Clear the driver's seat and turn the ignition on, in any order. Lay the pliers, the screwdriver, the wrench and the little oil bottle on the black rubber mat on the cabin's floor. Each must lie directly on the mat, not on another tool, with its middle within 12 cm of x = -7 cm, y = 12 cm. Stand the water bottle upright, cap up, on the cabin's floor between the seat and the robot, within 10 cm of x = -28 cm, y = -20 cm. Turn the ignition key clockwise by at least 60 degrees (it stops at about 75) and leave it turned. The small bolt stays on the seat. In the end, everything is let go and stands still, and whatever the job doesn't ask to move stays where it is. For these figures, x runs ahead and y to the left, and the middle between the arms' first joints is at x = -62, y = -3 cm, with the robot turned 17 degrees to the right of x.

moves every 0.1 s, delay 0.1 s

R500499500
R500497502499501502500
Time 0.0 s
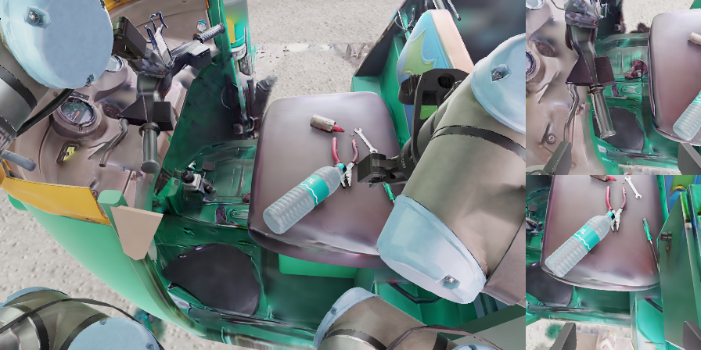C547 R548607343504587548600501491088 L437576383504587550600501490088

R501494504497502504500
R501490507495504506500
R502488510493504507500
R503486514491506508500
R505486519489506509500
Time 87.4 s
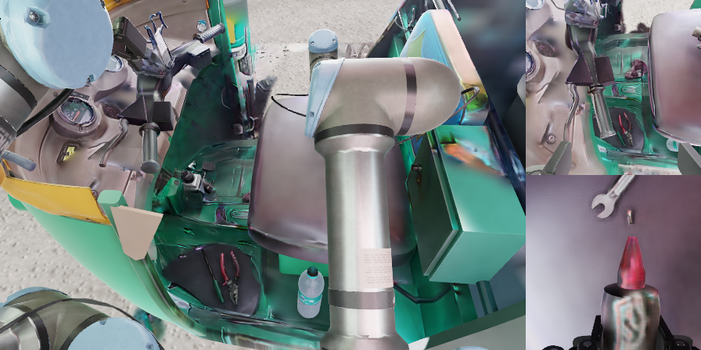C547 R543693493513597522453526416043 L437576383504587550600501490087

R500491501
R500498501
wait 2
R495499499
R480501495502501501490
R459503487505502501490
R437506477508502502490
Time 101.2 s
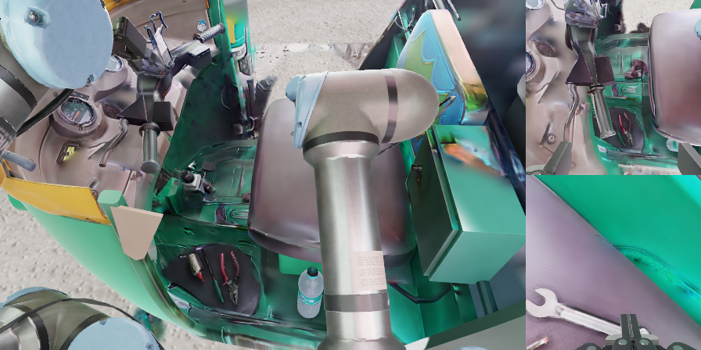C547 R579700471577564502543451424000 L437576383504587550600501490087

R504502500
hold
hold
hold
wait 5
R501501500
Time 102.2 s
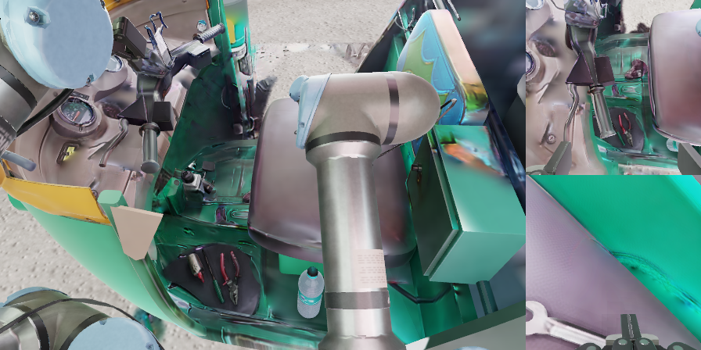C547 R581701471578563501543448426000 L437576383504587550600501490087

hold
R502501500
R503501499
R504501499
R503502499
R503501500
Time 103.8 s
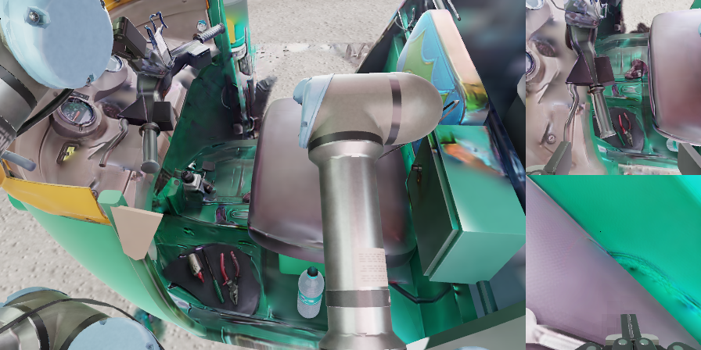C547 R584703470578563501543448426000 L437576383504587550600501490087

R502502500
R502503500
R501503500
R501503500
R500502501
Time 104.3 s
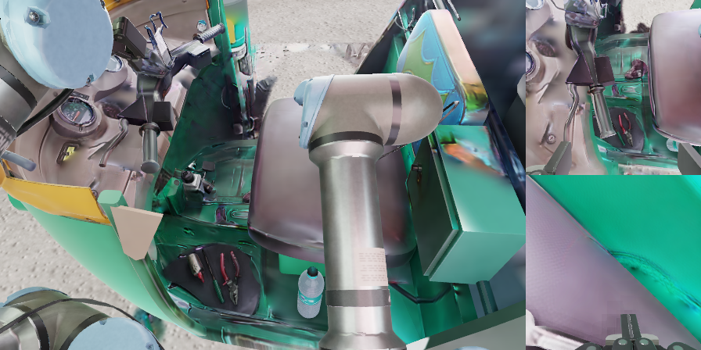C547 R585704470578563501543448426000 L437576383504587550600501490087

R500502501
R500502501
R500502500
R500502500
R500502501
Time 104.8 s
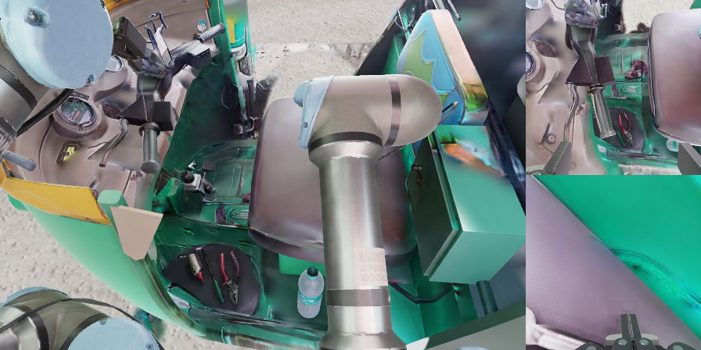C547 R585705470578563501543448426000 L437576383504587550600501490087

R500503500
R500503500
R500500500
hold
R500499500
R500498500
R500497501
R500498501
R500498501
R500498501
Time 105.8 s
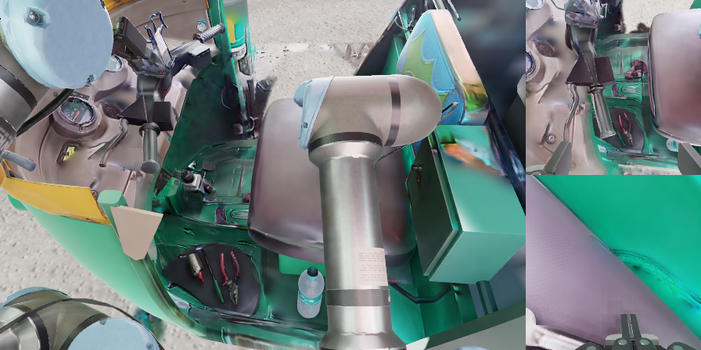C547 R585705470578563501543447426000 L437576383504587550600501490087

R500498501
R499498500
R497499500
R495499498
R492500497
R492500496
R492500495
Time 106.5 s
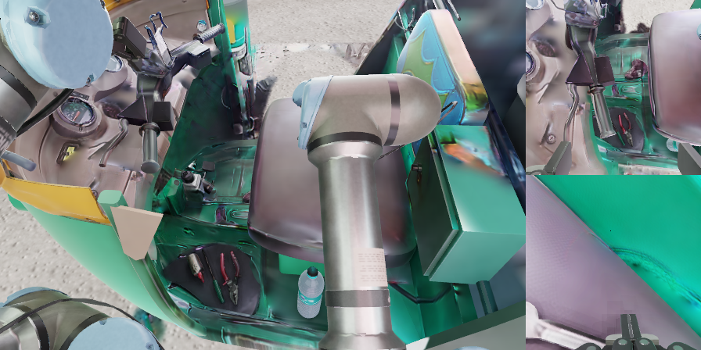C547 R583705470578563501543448426000 L437576383504587550600501490087

R494500494
R494501492
R496501492
R496501492
R496501492
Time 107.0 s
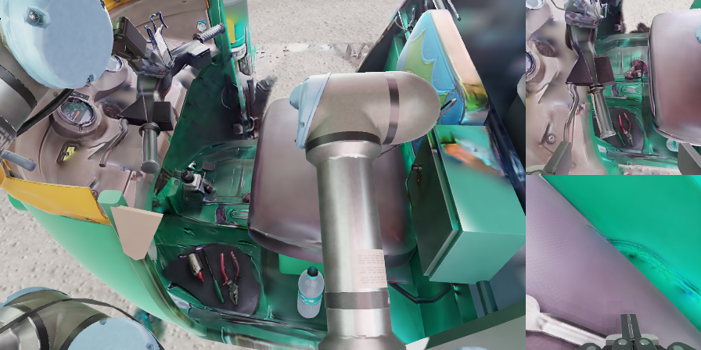C547 R581704467578563501543448426000 L437576383504587550600501490087

R495501492
R495501491
R496501491
R496501491
R496501492
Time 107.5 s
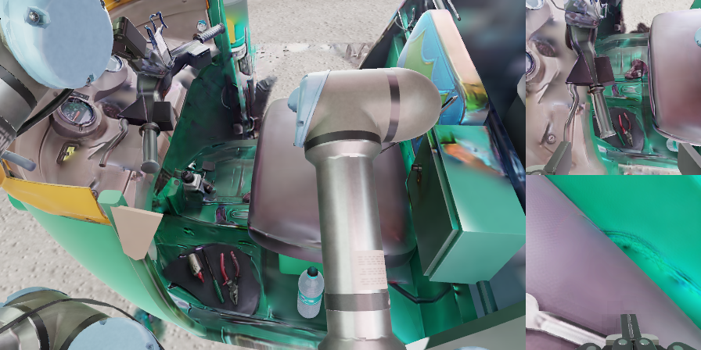C547 R580704463578563501543448426000 L437576383504587550600501490087

R495501492
R495501492
R495501492
R494501493
R493501494
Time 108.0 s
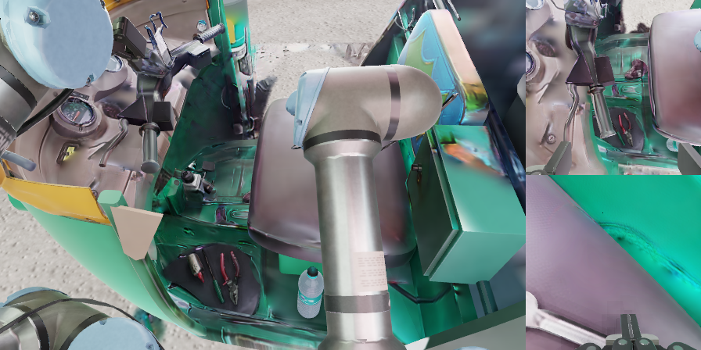C547 R578704460578563501543448426000 L437576383504587550600501490087

R492501495
R491501496
R490501497
R490501499
R490501500
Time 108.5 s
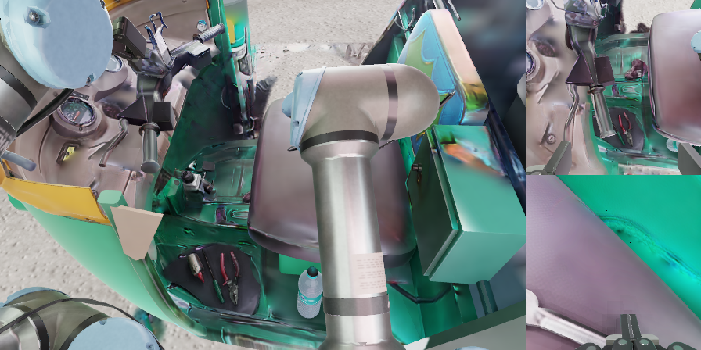C547 R575704459578563501543448426000 L437576383504587550600501490087

R490501500
R489501500
R489502500
R488502500
R489502500
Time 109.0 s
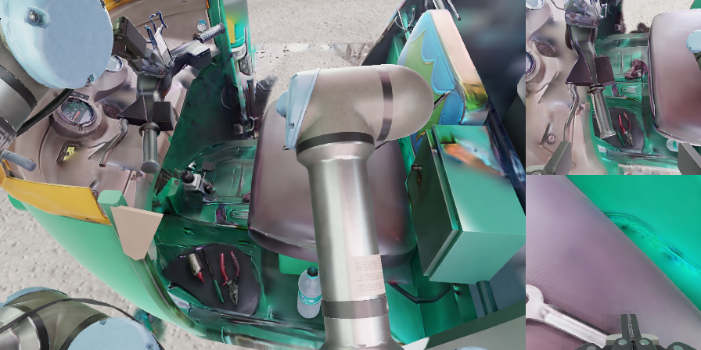C547 R571704459578563501543448426000 L437576383504587550600501490087

R488503500
R488503500
R488503500
R490503499
R490503499
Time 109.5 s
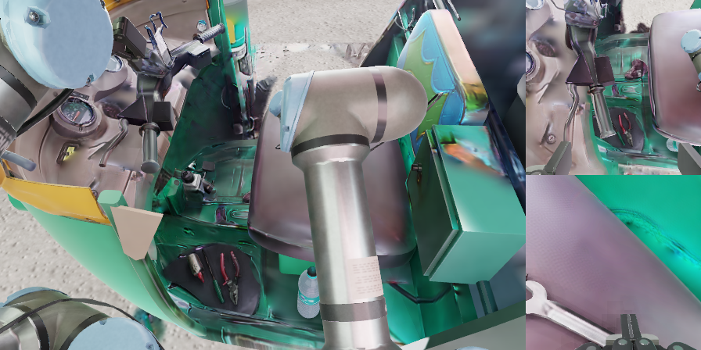C547 R566704459578563501543448426000 L437576383504587550600501490087

R490503499
R488503500
R488503500
R488503500
R488503500
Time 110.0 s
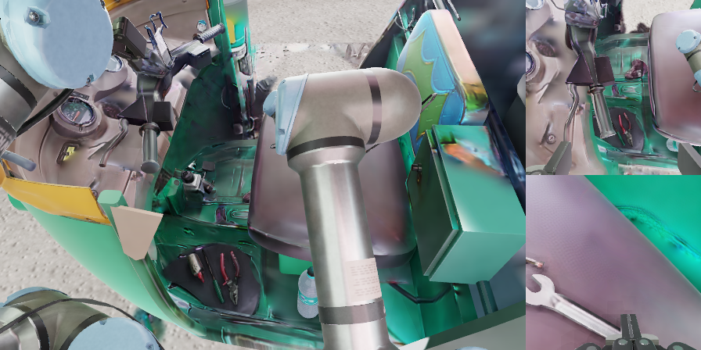C547 R562704459578563501543448426000 L437576383504587550600501490087

R491503500
R491503499
R491502499
R489502500
R489502500
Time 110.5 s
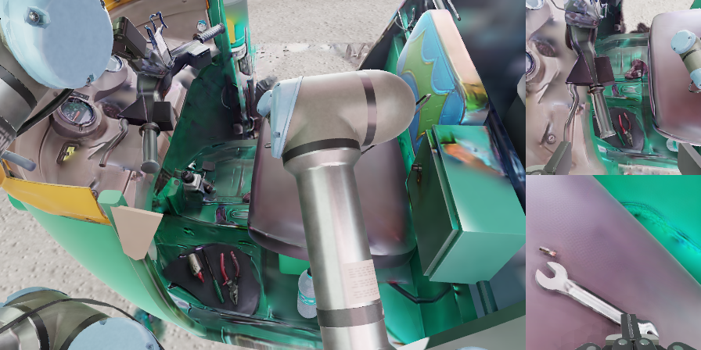C547 R558704460578563501543448426000 L437576383504587550600501490087

R489502500
R488502500
R488502500
R488503500
R489503500
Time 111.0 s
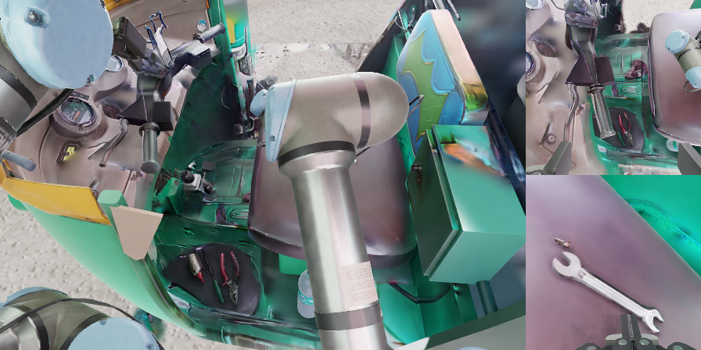C547 R553704460578563501543448426000 L437576383504587550600501490087

R489502500
R491502500
R491502500
R491503500
R494499499
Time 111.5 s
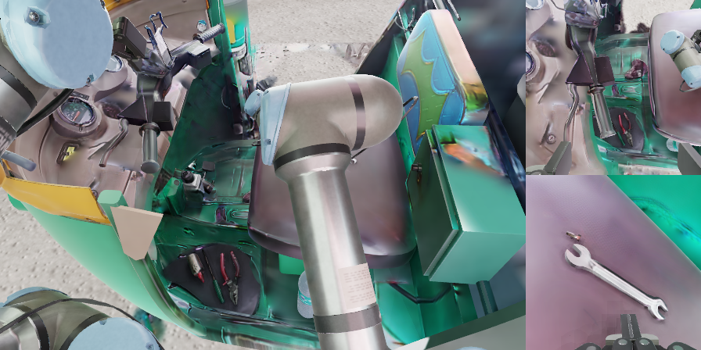C547 R549704460578563501543448426000 L437576383504587550600501490087

R500495499
R502494499
R502492500500500500514
R501492499500500500512
R501489499500500500512
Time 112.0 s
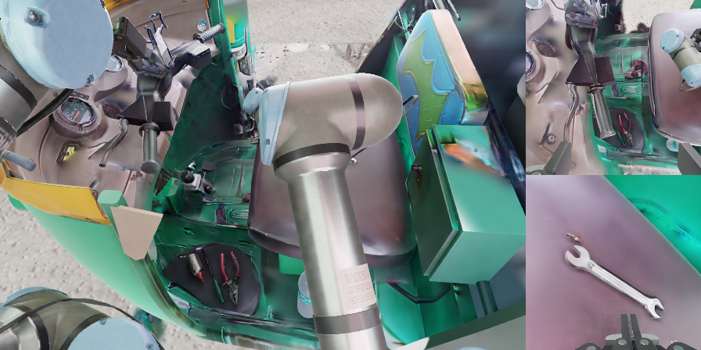C547 R549702460578563501543448426006 L437576383504587550600501490087

R501491499
R501491500500500500520
R501491500500500500520
R500489500500500500520
R500491499500500500508
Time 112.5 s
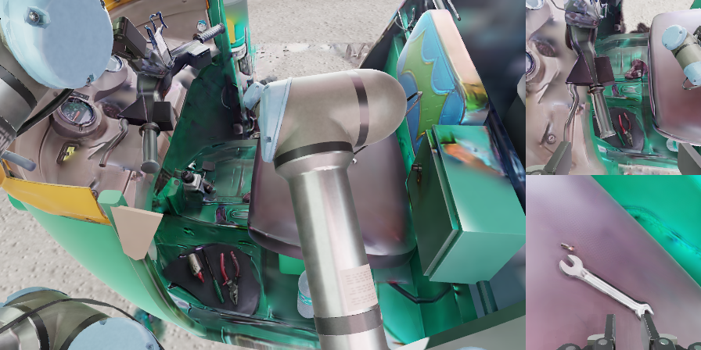C547 R549697460578563501543448426029 L437576383504587550600501490087

R500495499
hold
hold
hold
R502499501500503502500
R507496502502509509500
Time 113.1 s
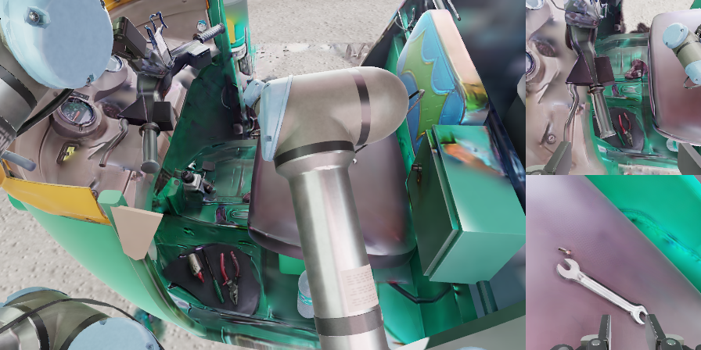C547 R549696460578563501543448426033 L437576383504587550600501490087

R513489504504518517500
R516482503505526523500
R514475503505529523500
R510474502505527520500
R506480501503518514500
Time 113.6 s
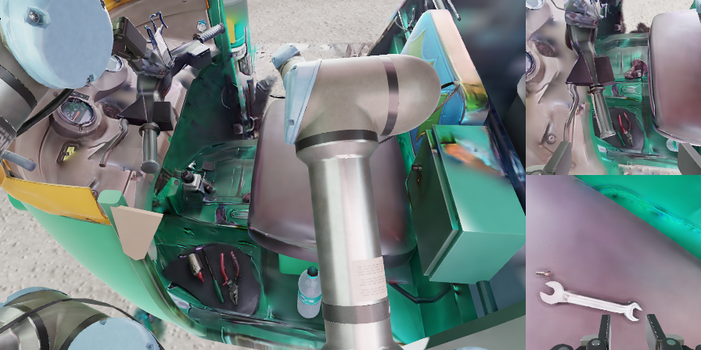C547 R554689461554582483528463411033 L437576383504587550600501490087

R503490501502509507500
R500497500
hold
hold
hold
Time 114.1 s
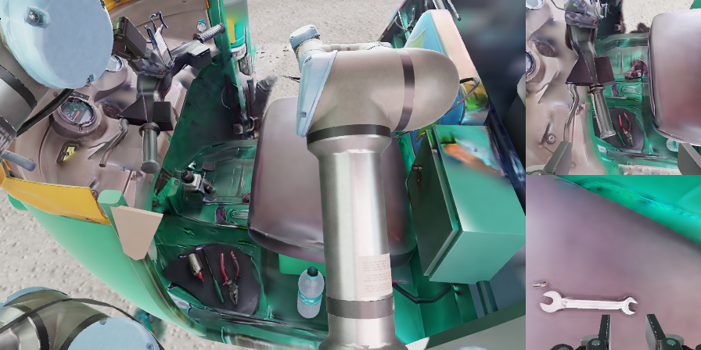C547 R555685461544587479520468408033 L437576383504587550600501490087

hold
R500500500
R501502501501504499500
R502504501502509499500
R502507502503515498500
R503511502503519497500
R503513502504522496500
R504514502505525495500
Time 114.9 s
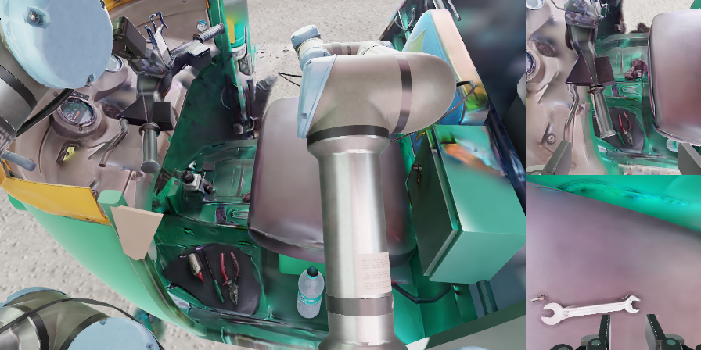C547 R556687462543587475501471404033 L437576383504587550600501490087

R504515501505527495500
R505516501505529494500
R505516500505530493500
R505516499505531492500
R504515499504530492500
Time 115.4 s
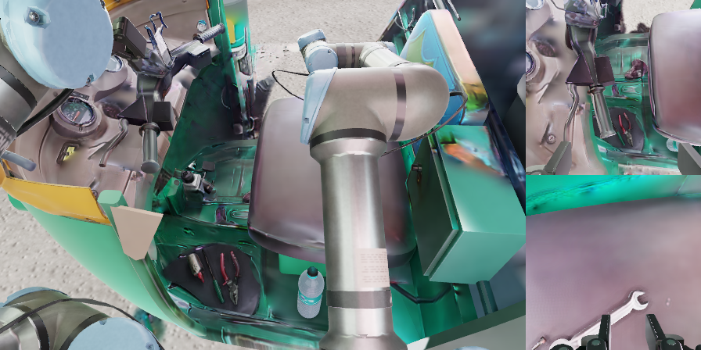C547 R558693462537586464458482411033 L437576383504587550600501490087

R504515498503529492500
R503514498503527491500
R503513497503524491500
R503511497502521492500
R503509498502517494500
